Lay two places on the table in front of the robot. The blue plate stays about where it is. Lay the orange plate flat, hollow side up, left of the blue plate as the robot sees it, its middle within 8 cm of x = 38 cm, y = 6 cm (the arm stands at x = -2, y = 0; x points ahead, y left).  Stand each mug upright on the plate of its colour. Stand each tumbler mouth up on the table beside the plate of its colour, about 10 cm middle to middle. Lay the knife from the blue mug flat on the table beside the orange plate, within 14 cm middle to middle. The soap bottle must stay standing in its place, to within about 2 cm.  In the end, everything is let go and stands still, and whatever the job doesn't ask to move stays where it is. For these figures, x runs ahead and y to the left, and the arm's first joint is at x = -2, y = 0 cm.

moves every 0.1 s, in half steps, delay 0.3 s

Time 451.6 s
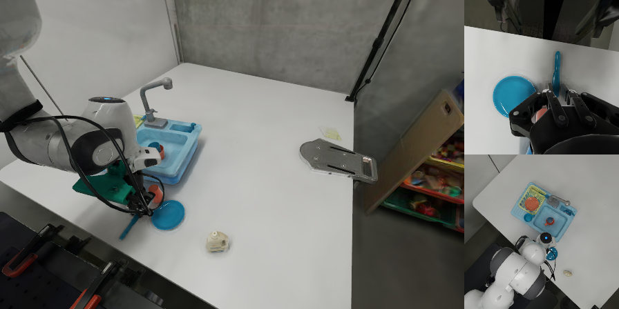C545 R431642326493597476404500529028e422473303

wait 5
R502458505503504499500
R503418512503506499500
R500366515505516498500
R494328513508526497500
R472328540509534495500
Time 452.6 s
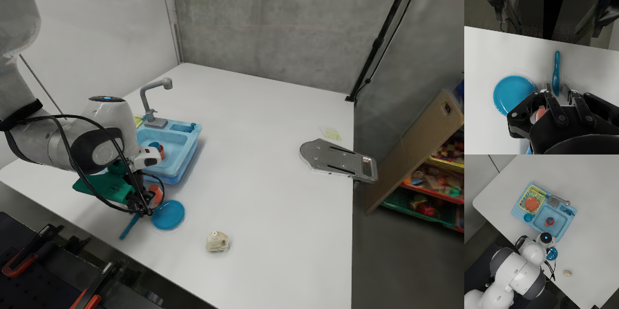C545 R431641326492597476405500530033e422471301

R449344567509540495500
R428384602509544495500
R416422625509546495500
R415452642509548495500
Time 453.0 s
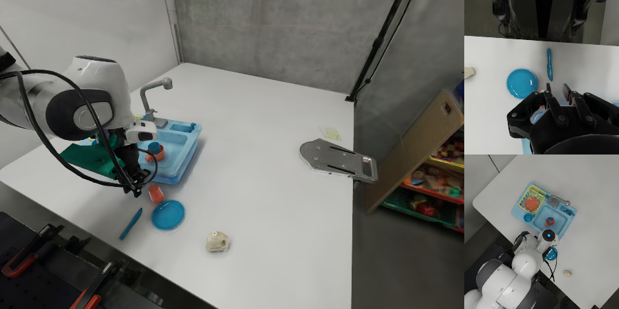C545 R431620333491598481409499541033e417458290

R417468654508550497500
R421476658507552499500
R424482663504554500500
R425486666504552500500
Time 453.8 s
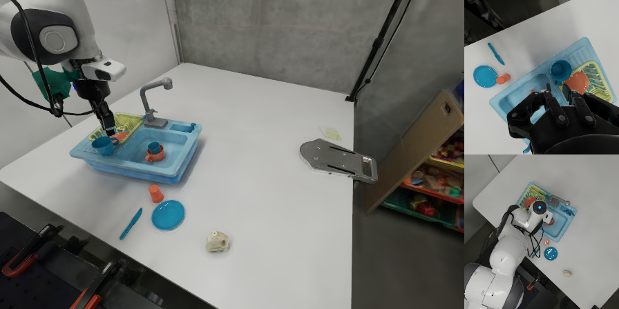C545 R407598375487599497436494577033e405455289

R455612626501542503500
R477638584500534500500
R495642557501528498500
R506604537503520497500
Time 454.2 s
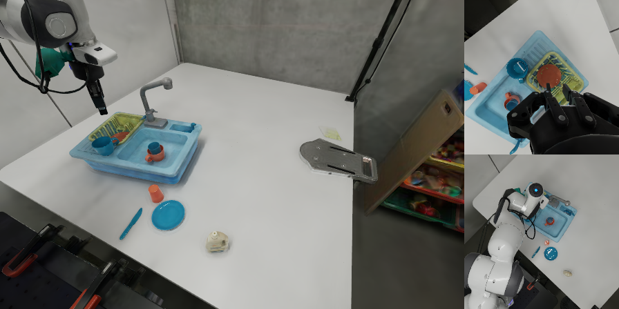C545 R395596397483599503455489589033e402463298

R507562529504514495500
R507528525504508495500
R506512522504508495500
R505510519504506495500
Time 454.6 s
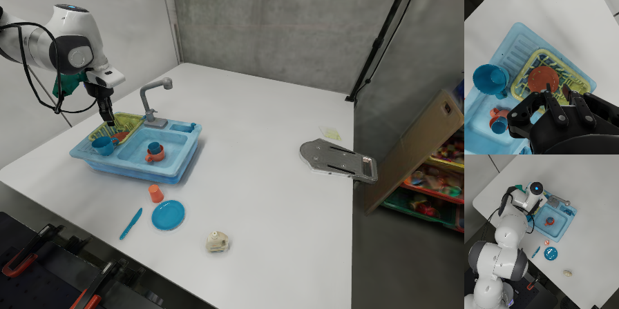C545 R393613402482598504465490593033e401474308

R505512513502506494500
R502514510502504496500
R501514507
R500512504
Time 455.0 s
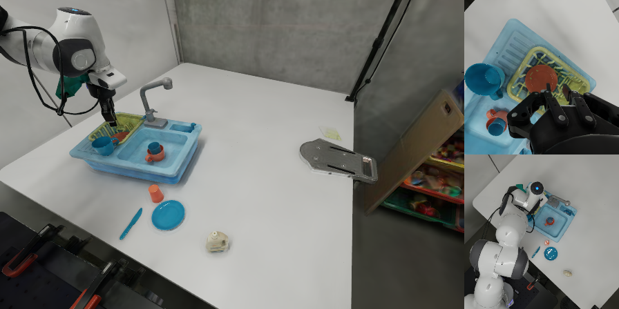C545 R393614404483598505467489594033e401476309

R503506503
hold
hold
hold
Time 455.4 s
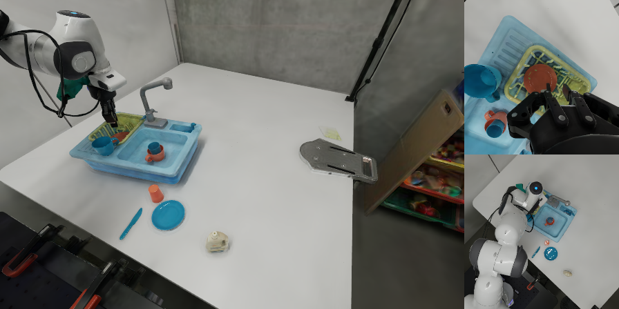C545 R393616405484599506468489594033e400477310

hold
R499498497
R500498496
R500498496
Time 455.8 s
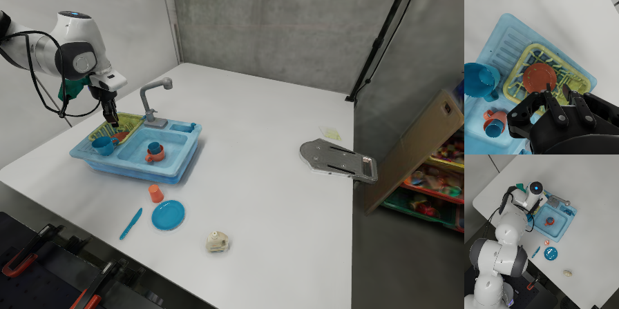C545 R394616406484599506468489594033e400478311

R500498496
R500498496
R500498496
R494522499
R489546504496500500500
R485568504
R483582510
R484574513
R486562518
R489544519
R491530520
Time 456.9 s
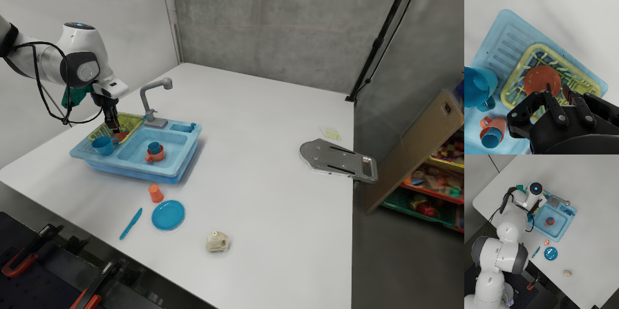C545 R392623404484599503467491594033e400482313

R492518518
R493510517
R492508514
R493506512
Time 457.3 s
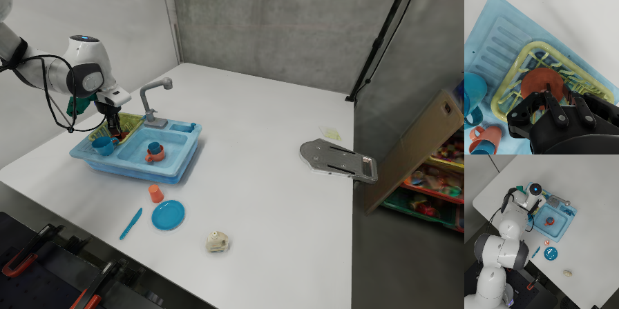C545 R392630405484599503467492594033e399487315

R493506510
R498506506
R498504504
hold
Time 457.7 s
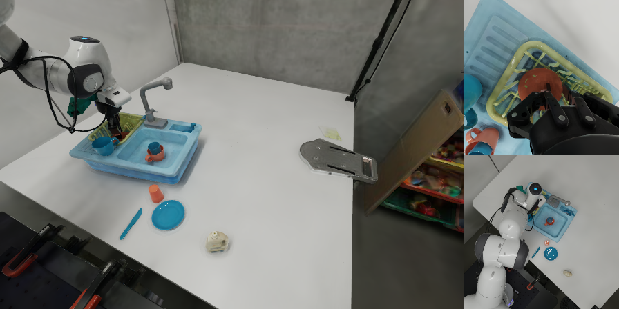C545 R391630406484599504468491594033e399488316

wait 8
R504504495488500493500
R508504492476500485500
R510506491470498478500
R512506492468496473500
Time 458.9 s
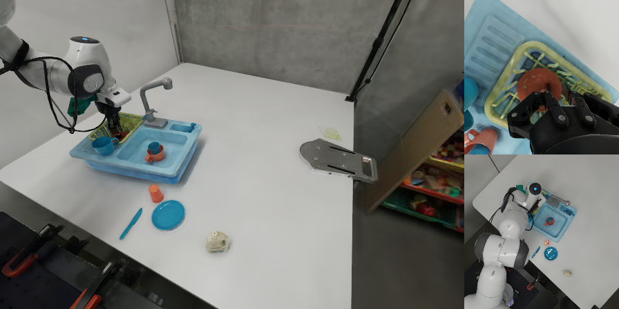C545 R391630407484599504468491594033e399489316

R515506491475496476500
R517504492480498481500
R518502494488498486500
R519502497491498490500
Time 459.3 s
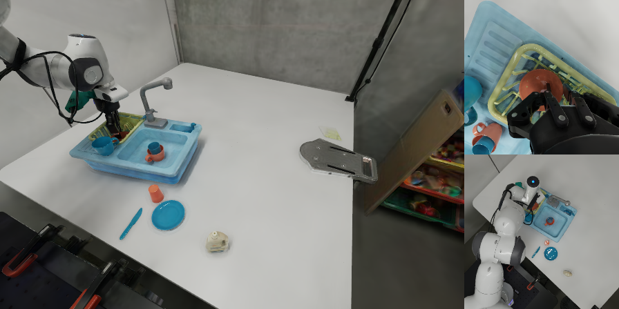C545 R390631406492599493468504595033e394492317

R516502498492498492500
R516502498494500493500
R516502498494500493500
R517502496494500493500
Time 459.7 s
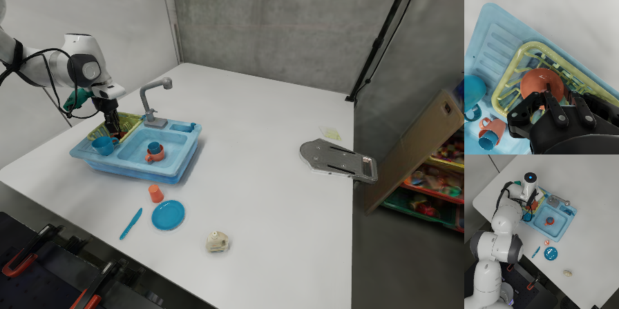C545 R390631405496599488467510594033e391494318

R517502496496500494500
R517502496496500494500
R517502496496500494500
R517502496496500494500
R517502496496500494500
R517502496496500494500
R517502496496500494500
R517502496494500493492
R517500496494500493492
R517494496491500492488
R517486490488498493494
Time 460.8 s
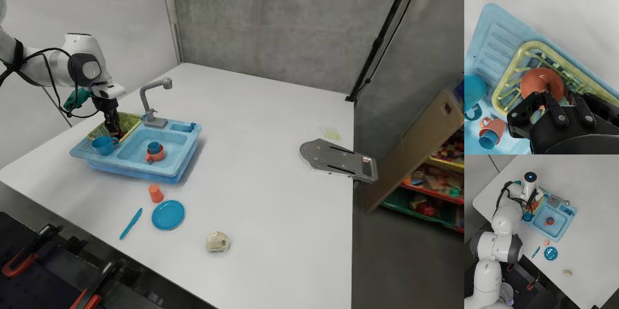C545 R390631406496599488467510594031e391495318

R515478489482500490490
R514470488478500491494
R510462491476500490488
R507456499478498491494
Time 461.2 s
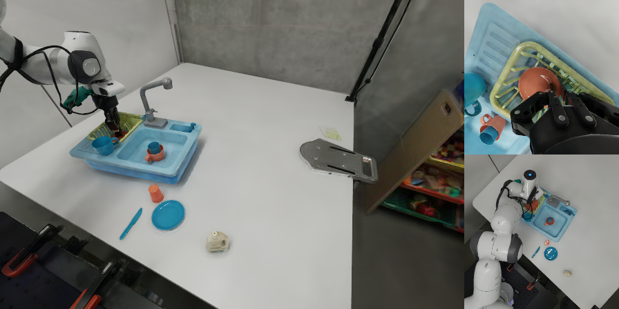C545 R391630407499599486467513594018e391496318

R506454502482498492488
R505456504483498495492
R502452510488498497493
R500448515494500498495
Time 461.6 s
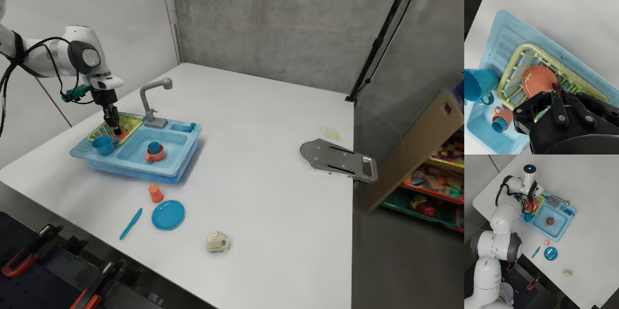C545 R392627405503597475468525592008e390499319

R499432517498500499495
R498418514
R500402511
R499388506
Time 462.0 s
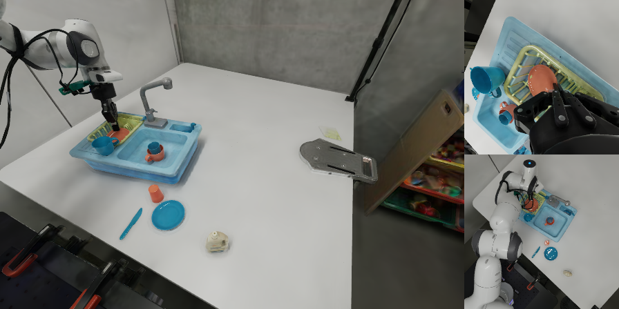C545 R392623406505595470469530590004e389501320

R499386502
R501388498
R501414494
R501438492
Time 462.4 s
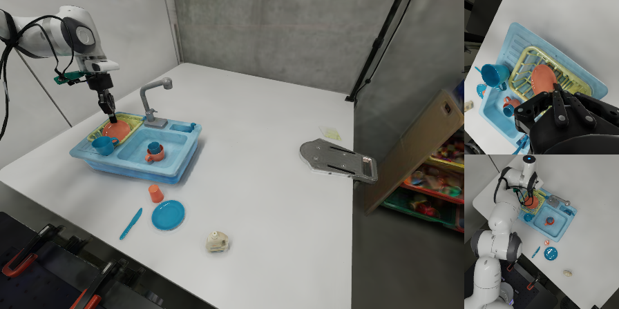C545 R391614408505595470469530590003e389499319

R503458488
R503466488
R505468489
R505468489
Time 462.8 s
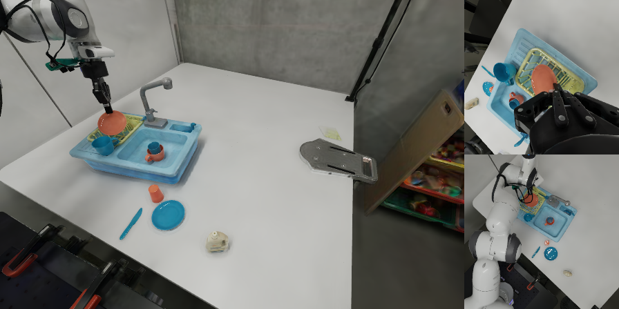C545 R391606409505595471469530590003e389495318

R502470490
R501476492
R501486492
R501496492
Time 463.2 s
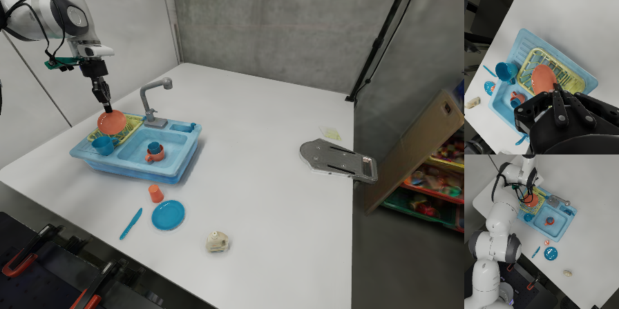C545 R391604409505595470469530590003e389494318

R501502494
R500504496
R500504500
R498502504
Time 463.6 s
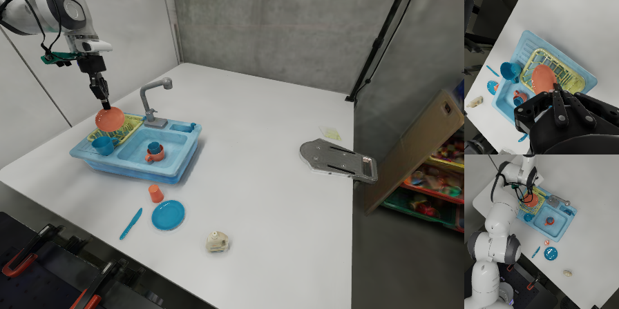C545 R391601408505595469469531590003e390492317

R499502506
R499500506
R499500506
R499502506
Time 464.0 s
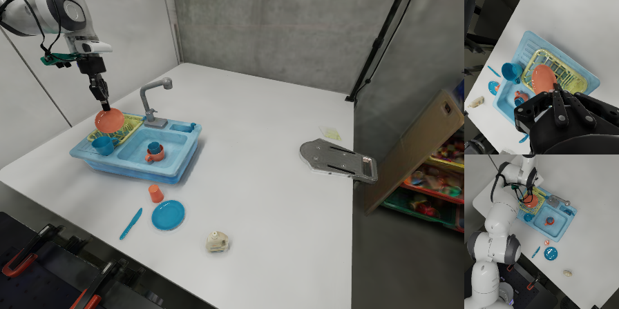C545 R391602407505595469469531590003e390492317

R499502506
R500502504
hold
hold
hold
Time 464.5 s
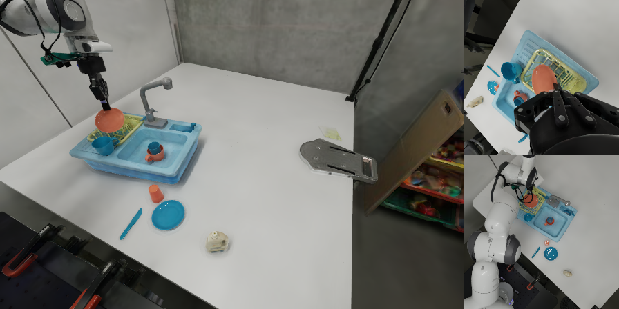C545 R391602408505595469469531590003e389492317

hold
R501464498501494498497
R501426498499488497497
R507398459498476495497
R510384415495468491497
R515430363490460487497
R518482325488456486497
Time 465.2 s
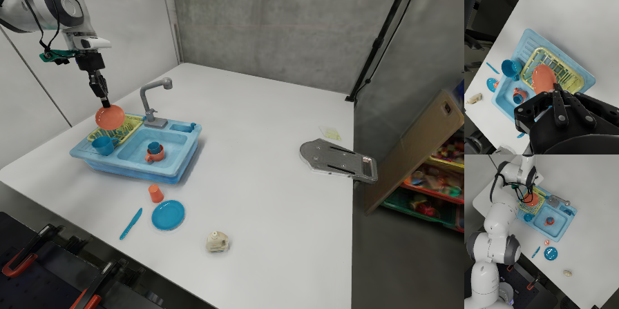C545 R391598409507595471465530589003e389489315

R522532307488452486497
R526560298486448487497
R528566297486448487497
R528562303484448487497
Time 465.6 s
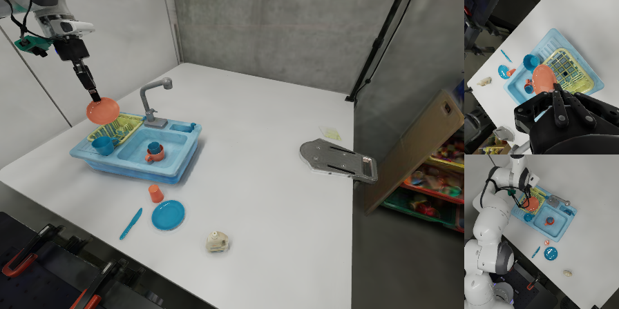C545 R393588396519594471450535579003e387474307

R527556309483448488497
R527554316483448488497
R525566330481450489497
R524580343481452489497
